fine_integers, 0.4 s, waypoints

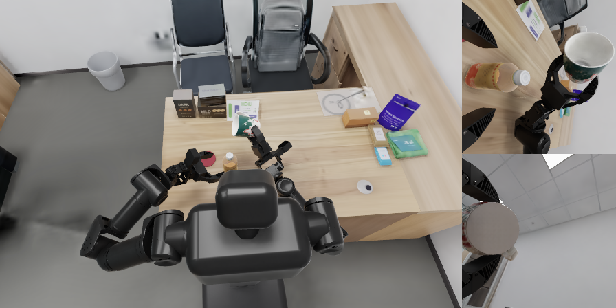R 466 -61 278, 63 42 66, 61 25 -75, 84. L 355 69 159, 39 -81 -44, -90 -43 0, 94. Camera -164 41 1175, 48 -2 -87, -7 -100 -2
46551,-6123,27756,-8182,3709,-10443,8418,35482,6879,15852,19229,-12138,12011,9432

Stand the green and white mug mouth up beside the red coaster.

46442,-5920,27723,-8166,3705,-10400,5960,38139,2933,20951,16832,-8017,12441,9440
